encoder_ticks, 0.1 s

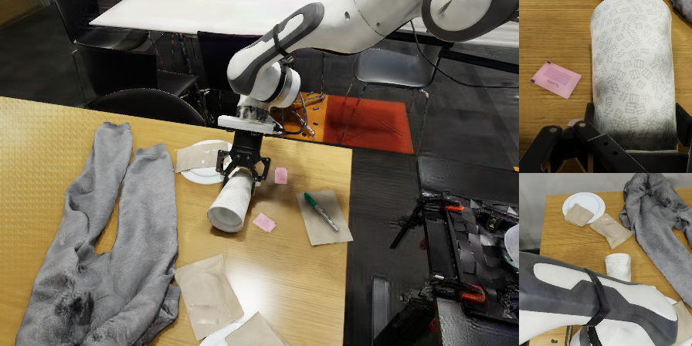R joints -29 64 12 -76 37 113 44, 652 -59 33, 0 77 -63, 100 0 0, 72. Camera 472 428 646, 17 -67 -73, -97 -24 -1
1715,2774,2185,1178,2473,3332,2544,72

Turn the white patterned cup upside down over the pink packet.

1745,2670,2162,1084,2455,3381,2574,32
